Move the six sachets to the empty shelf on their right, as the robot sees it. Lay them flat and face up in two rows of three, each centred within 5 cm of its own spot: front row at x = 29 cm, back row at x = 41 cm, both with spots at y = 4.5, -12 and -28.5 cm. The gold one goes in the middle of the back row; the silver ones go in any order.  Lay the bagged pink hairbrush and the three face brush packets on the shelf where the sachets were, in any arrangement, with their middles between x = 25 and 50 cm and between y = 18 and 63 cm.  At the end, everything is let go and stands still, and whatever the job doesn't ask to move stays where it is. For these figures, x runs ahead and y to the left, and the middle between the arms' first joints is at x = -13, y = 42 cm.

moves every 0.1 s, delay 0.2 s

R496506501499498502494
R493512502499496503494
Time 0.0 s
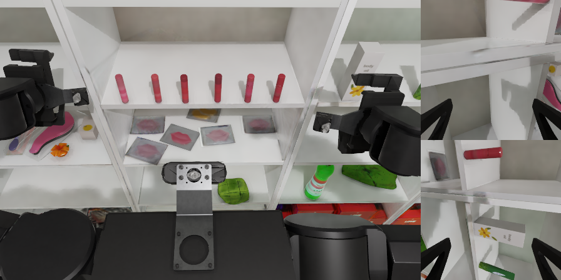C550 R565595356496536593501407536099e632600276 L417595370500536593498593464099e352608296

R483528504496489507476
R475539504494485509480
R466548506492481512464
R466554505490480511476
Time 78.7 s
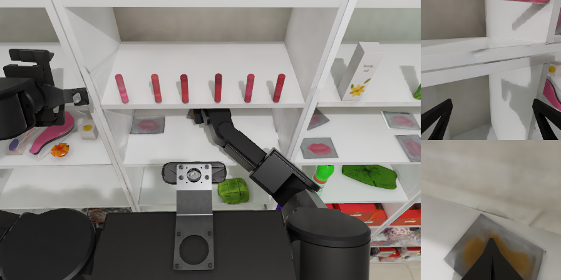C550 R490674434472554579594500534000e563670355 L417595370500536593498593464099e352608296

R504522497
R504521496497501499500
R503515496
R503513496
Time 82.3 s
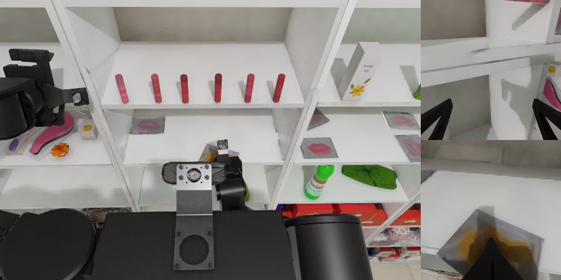C550 R504677382485541590599499517000e573692321 L417595370500536593498593464099e352608296

R499508496496499499500
R499504496496499499500
R499493497497498497500
R500483500498497495500
R501484497502492488500e509493508
R504486493507487481500e522489503
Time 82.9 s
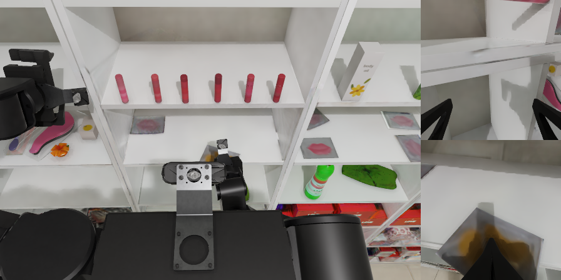C550 R504677381485546588598496518000e573692321 L417595370500536593498593464099e352608296

R511490489508487478500
R513493488507486476500
R507492486507484476500
R507488488509484477500e529478507
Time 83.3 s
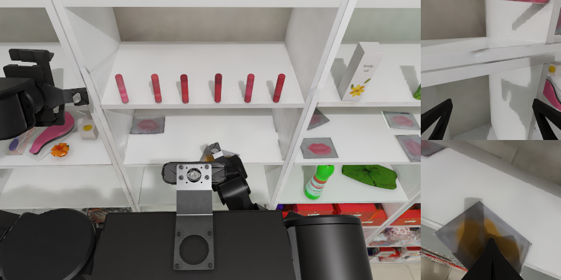C550 R505676378484546587589469533000e580688322 L417595370500536593498593464099e352608296

R507490487508485477500e527479503
R507491487507485478500
R507491487508485477500
R508489488509485476500
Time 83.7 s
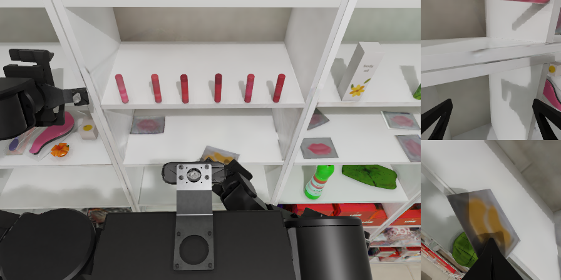C550 R508676372480545587564439546000e591680324 L417595370500536593498593464099e352608296

R506491486509484476500e520477506
R507490487509484477500e519478504
R508491488510487479514
R507491489512487479506
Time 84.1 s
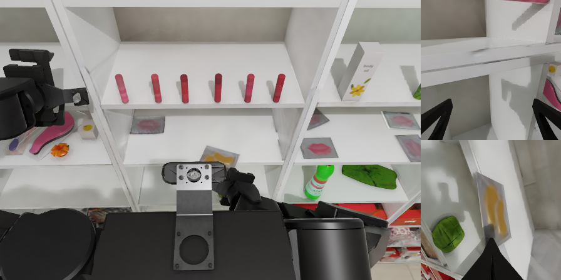C550 R511677367478544587527417549000e599672327 L417595370500536593498593464099e352608296

R502498491514490487514
R501501496518494494509
R501514497516497495522e505509477
R501523499515498494516e503511478
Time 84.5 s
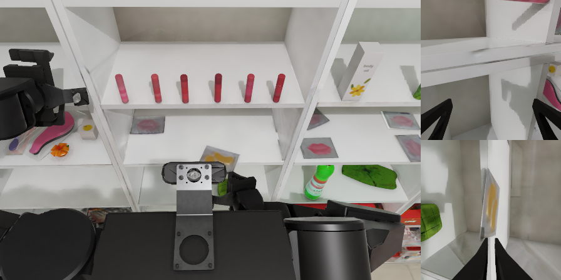C550 R513673365474529592501405530011e604667327 L417595370500536593498593464099e352608296

R500518511509500496510
R497511522503500497500
R495500526504500500500
R493491527506500502500
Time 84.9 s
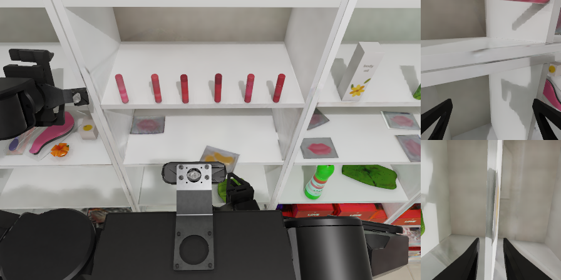C550 R512680366473515595496401514029e604670321 L417595370500536593498593464099e352608296

R496491521505500501500
R497492515503500501500
R497492509502500501471
R497490506503499501471
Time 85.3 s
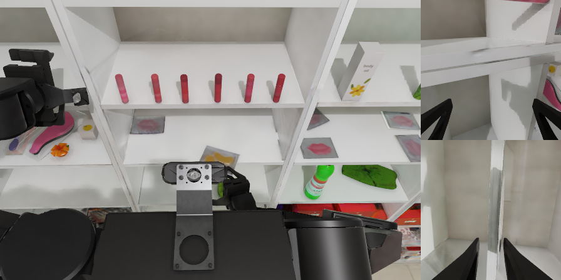C550 R510681373472512595496401511029e603671324 L417595370500536593498593464099e352608296

R498490505503499501484
R500501503
R500502502
R500501502
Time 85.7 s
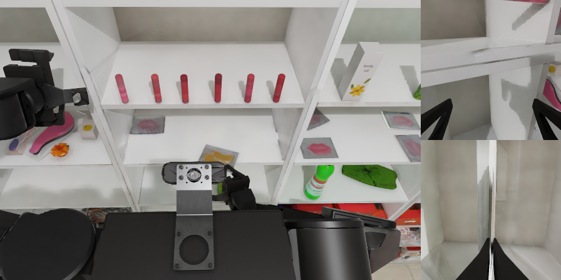C550 R510678375472509596499400509004e602670325 L417595370500536593498593464099e352608296

R500499501
R500496500
R499488497
R499481494499500500497
R498479493
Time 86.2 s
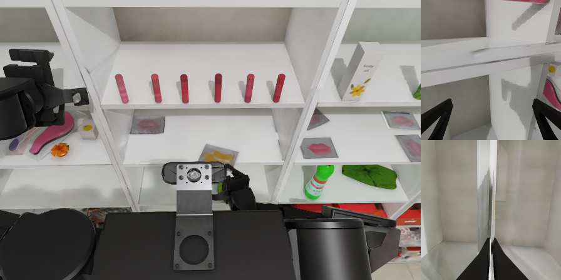C550 R510678375472509596497400509004e602670326 L417595370500536593498593464099e352608296

R497478494500498502497
R498482497
R499483499503499503497
R500488500503500502497
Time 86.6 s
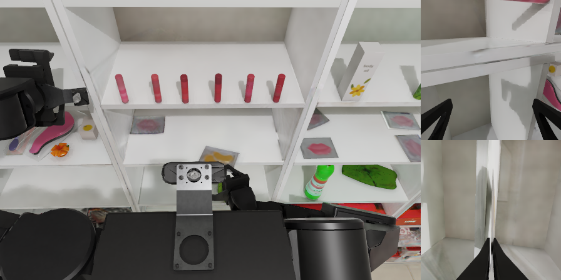C550 R510676373472514595495401513003e602669327 L417595370500536593498593464099e352608296

R500490499
R500490499
R500490499
R500491500
R501493501
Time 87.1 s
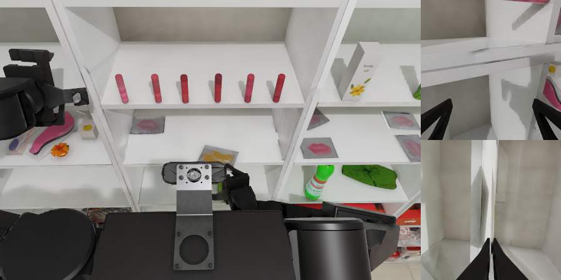C550 R509674373472513595495401512003e602669328 L417595370500536593498593464099e352608296

R501496501
R501498500
hold
hold
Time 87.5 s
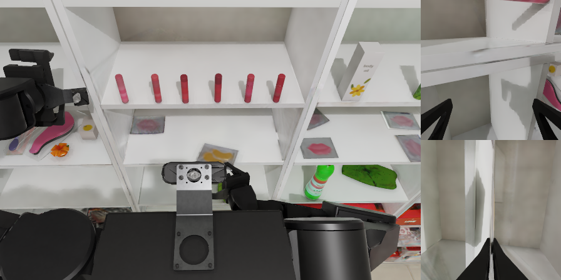C550 R509673373472512595496401511003e603668328 L417595370500536593498593464099e352608296

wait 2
R505500495499499500498
R510499489499497500498
R522499473498494500498
R530500460497491499498
R541505451494490497498
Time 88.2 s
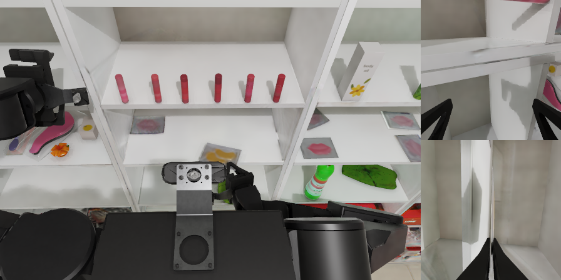C550 R513670371469510595497400509003e607664325 L417595370500536593498593464099e352608296

R545506452493490497498
R553506462493492497498
R557507471493494497498
R563509481494497495498
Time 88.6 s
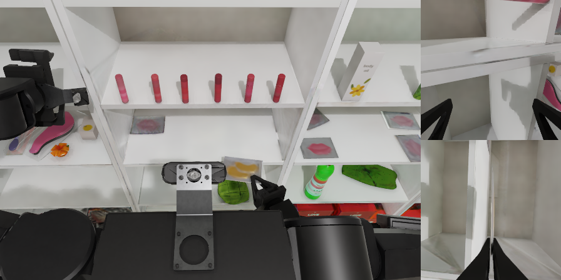C550 R529667357457511589496401510003e625641310 L417595370500536593498593464099e352608296

R567515487494499494498
R570516493494500494498
R572516496494500494498
R573514501494501493498
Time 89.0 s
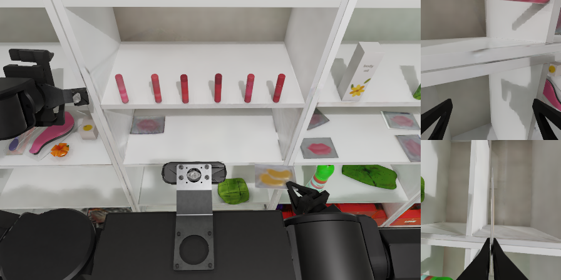C550 R552664351450513586496401512003e632610299 L417595370500536593498593464099e352608296

R572514504494501493498
R567511512495501494498
R564509518495501494498
R559504529496501494498
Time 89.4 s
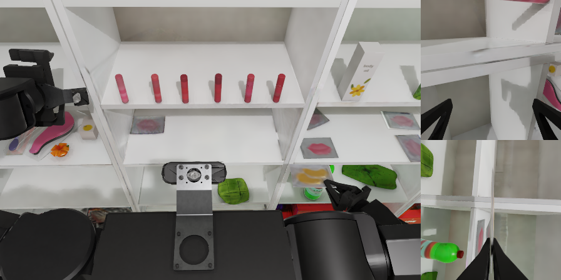C550 R578665354450519584492402518003e630592296 L417595370500536593498593464099e352608296

R557502536496502494498
R549499544497502495498e500500502
R544498550497503495498e502507501
R535499552497503496498
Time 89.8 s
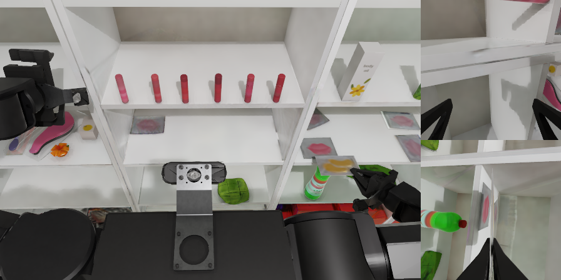C550 R599666366452528583488404525003e629588295 L417595370500536593498593464099e352608296

R530502552497504498498
R528498554499504499498
R529493557500504499498
R529495555500504499498
